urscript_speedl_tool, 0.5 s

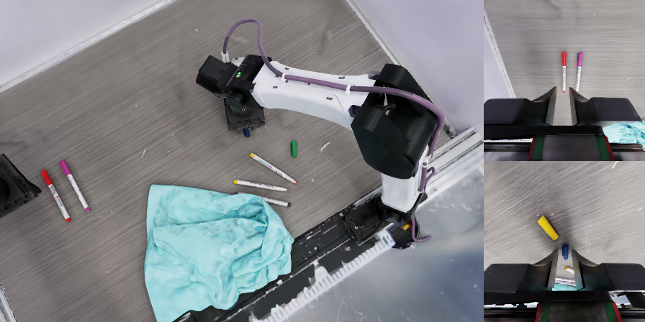R 11 737 229, -2 99 17, 98 -1 18, 32. L -445 644 56, -24 90 36, 84 1 54, 29. Camera 752, 0 98 19, 100 0 0

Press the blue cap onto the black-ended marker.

speedl(in_tool([-0.003, -0.002, 0.010, 0.01, 0.00, -0.01]), a=5) # right
rq_move(248) # right
speedl(in_tool([-0.052, 0.087, -0.025, -0.07, -0.16, -0.19]), a=5) # left
rq_move(203) # left
